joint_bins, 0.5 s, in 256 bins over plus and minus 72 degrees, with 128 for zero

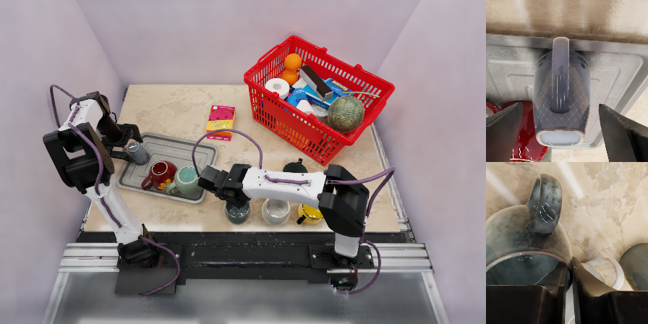R joints 68 109 81 -51 20 8, 182 8 78, 36 1 -93, 79 -53 30, 7. L joints 22 121 97 -65 0 -61, 373 420 66, 0 -2 -100, 99 -13 0, 83. Camera -108 11 855, 48 0 -88, 0 -100 0

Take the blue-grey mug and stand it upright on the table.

128 128 128 128 128 128 2 128 128 128 128 128 128 244
